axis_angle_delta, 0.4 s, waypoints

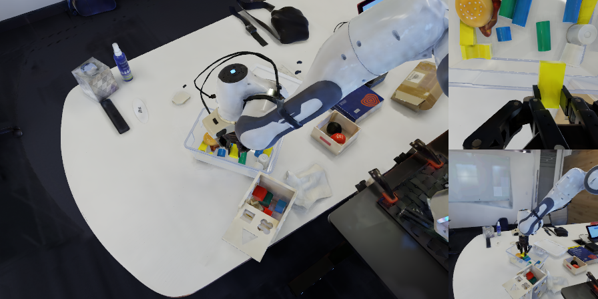R 526 394 161, -2 -2 -100, -76 -64 3, 29. Camera 122 690 968, 45 -28 -85, -55 -84 -1

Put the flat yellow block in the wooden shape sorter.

position: -17.6 1.1 1.9; rotation: -0.35 0.25 -0.90 11.9; gripper: 0.0
